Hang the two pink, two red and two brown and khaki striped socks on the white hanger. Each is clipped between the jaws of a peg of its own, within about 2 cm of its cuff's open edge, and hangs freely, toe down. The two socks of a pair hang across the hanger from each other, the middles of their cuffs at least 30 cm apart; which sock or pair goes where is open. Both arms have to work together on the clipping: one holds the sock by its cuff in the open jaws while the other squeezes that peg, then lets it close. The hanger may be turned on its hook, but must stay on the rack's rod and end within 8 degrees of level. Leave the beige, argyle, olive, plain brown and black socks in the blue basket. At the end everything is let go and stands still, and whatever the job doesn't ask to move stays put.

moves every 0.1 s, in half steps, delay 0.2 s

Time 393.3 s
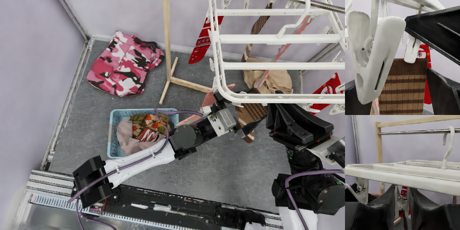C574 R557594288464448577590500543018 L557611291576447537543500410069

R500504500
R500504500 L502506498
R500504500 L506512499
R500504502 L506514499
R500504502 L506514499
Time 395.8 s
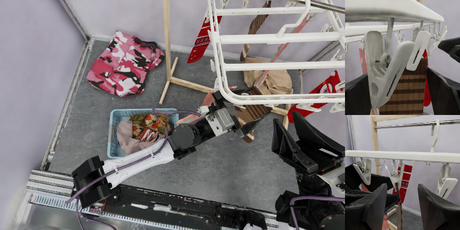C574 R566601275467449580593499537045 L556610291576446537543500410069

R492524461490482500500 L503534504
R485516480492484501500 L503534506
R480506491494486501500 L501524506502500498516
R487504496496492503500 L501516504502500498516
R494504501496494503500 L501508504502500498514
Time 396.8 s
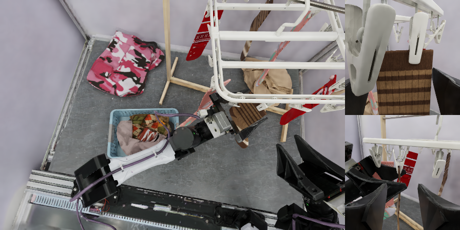C574 R568606264461453579590498543045 L556616290576446536543499410084

R503502504 L499502504
R503502504 L480512489
L464524475
L449530447497484505485
L435496421498470502485
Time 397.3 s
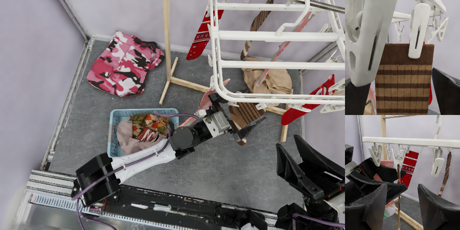C574 R568607264461453580590499543045 L556621291576447537543500410084

L422452395502452498489
L421438377504440497494
L430450402502440500494
L435476436497440507494
L450498480496454511504
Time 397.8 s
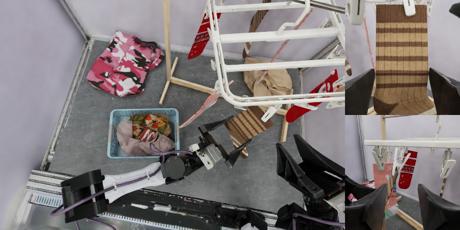C574 R568607264462454580590499543045 L548627274573453550556499417076

L462502500498466511500
L472494504499480506500
L480486499501488504500
L485484494500494502500
L490484489
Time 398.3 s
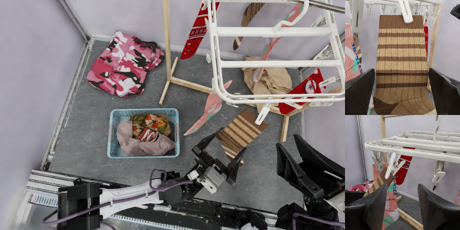C574 R568607264462454580590500543045 L542628269562456565572499431076

L492484489
L494488491
L499494496
hold
L504508501
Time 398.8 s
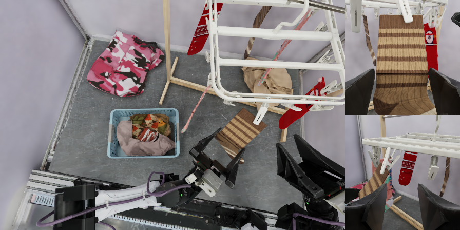C574 R568607264462454580590500543045 L540625268560456566574500433076

L504506501
L502504500
hold
hold
hold
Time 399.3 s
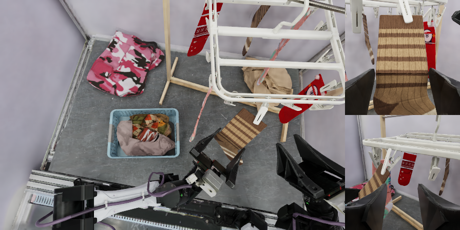C574 R568607264462454580590500543045 L541626268561457567574501433076

hold
hold
hold
hold
hold
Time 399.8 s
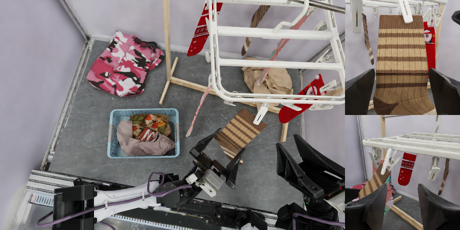C574 R568607264462454580590500543045 L541626268561457567574501433076

hold
hold
hold
hold
hold
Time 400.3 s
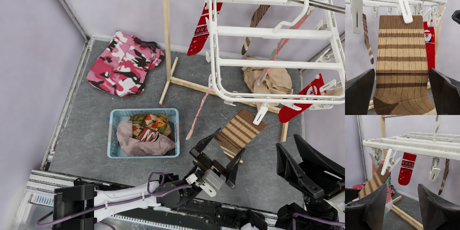C574 R568607264462454580590500543045 L541626268561457567574501433076

hold
hold
hold
hold
L507506507
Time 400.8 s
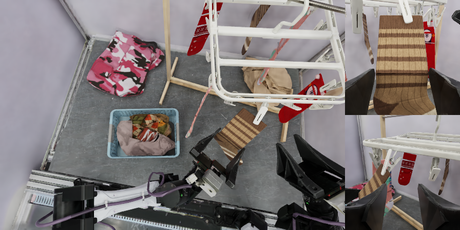C574 R568607264462454580590500543045 L541626268561457567574501433076

L514512514
L519518519
L526522522
L530520524500500500514
L530512522502502498510
L523500515501502496509
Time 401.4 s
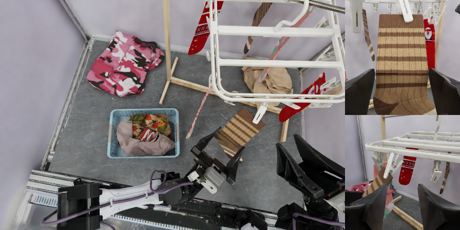C574 R568607264462454580590499543045 L542629270561457567574501433076

L512488514501502494500
L487474494501500492500
L467468473500500490500
L453468457501500492500
L439462449501498492500
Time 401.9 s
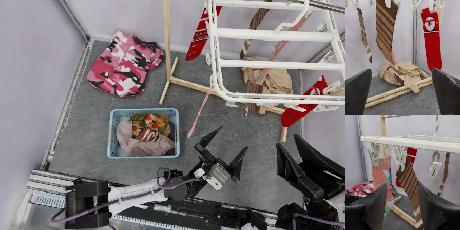C574 R568607264462454580590499543045 L545633271563459566573503432085

L450454464500496490500
L464458488500492490500
L477472506499492492500
L483486511499492496500
L485488508499492496500
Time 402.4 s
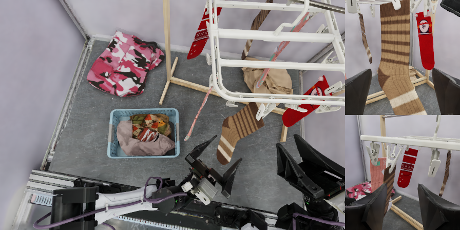C574 R568607264462454580590499543045 L539630263564457564572502430085

L487488508499492496500
L487488508500494498500
L491490506
L494490503
L496492501
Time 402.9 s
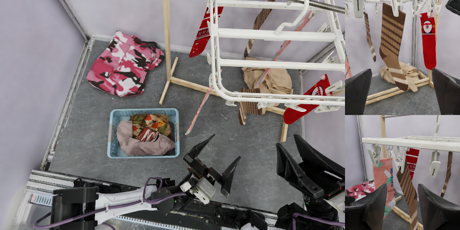C574 R568607264462454580590499543045 L538630264561457566574501432085

L500496500
hold
hold
hold
hold
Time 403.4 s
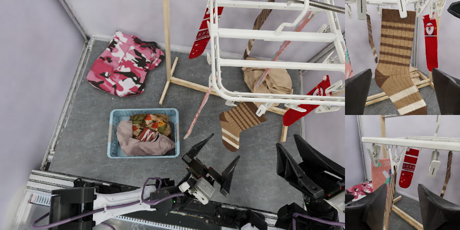C574 R568607264462454580590499543045 L537629264561456566574501433085

hold
hold
hold
hold
hold
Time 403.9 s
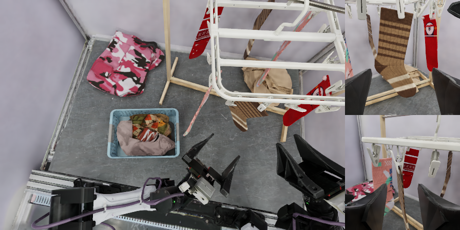C574 R568607264462454580590499543045 L537629264561456566574501433085

hold
hold
hold
hold
hold
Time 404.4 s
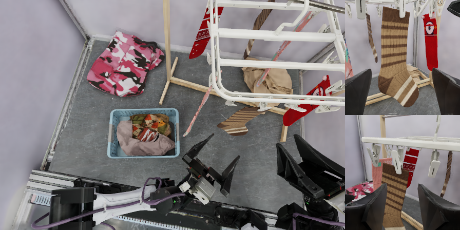C574 R569607264462454580590499543045 L537629264561457566574501433085

hold
hold
hold
hold
hold
